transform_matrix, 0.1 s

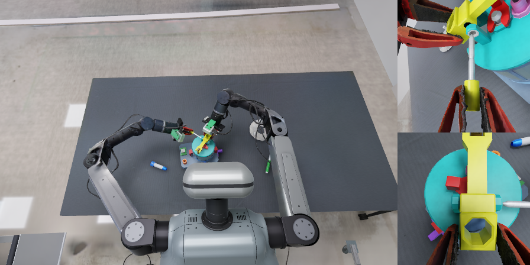R 443 2 183, -50 34 -80, 57 82 0, 28. L 474 92 180, -1 -87 -50, -58 41 -70, 13. Camera 23 44 1189, 40 1 -92, -3 -100 -2
right matrix: -0.655 0.570 -0.496 0.443 0.454 0.821 0.344 0.002 0.604 0.000 -0.797 0.183; gripper: 0.028
left matrix: -0.814 -0.581 -0.013 0.474 -0.278 0.410 -0.869 0.092 0.510 -0.703 -0.495 0.180; gripper: 0.013

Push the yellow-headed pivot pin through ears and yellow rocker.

right matrix: -0.653 0.570 -0.500 0.442 0.456 0.822 0.342 0.003 0.605 -0.004 -0.796 0.181; gripper: 0.000
left matrix: -0.814 -0.581 -0.014 0.474 -0.278 0.410 -0.869 0.092 0.510 -0.703 -0.495 0.180; gripper: 0.000
